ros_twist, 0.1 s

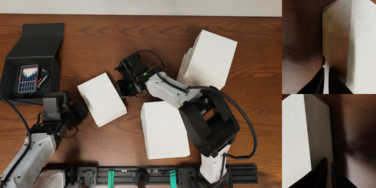R 332 83 43, 2 57 -82, 38 -77 -52, 3. L 249 214 47, 49 -27 -83, 45 -73 51, 5. Camera 66 13 790, 33 -3 -94, 1 -100 3

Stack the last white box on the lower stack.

right_twist: {linear: {x: -0.036, y: -0.014, z: 0.213}, angular: {x: -0.02, y: -0.05, z: -0.03}}
right_gripper: {position: 0.003}
left_twist: {linear: {x: -0.025, y: -0.011, z: 0.218}, angular: {x: -0.02, y: 0.00, z: -0.05}}
left_gripper: {position: 0.004}
